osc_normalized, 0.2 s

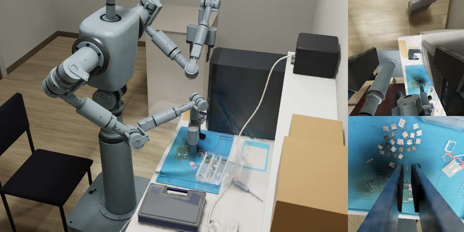R 379 57 17, 0 0 -100, 19 -98 0, 11. L 267 484 313, -3 -2 -100, 100 -3 -3, 88. Camera 836 -1473 1315, -28 77 -56, 94 34 0

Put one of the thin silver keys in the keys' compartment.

[0.005, -0.001, -0.045, -0.001, -0.004, -0.002, 0.79, 0.000, 0.000, 0.000, 0.000, 0.000, 0.000, -0.99]
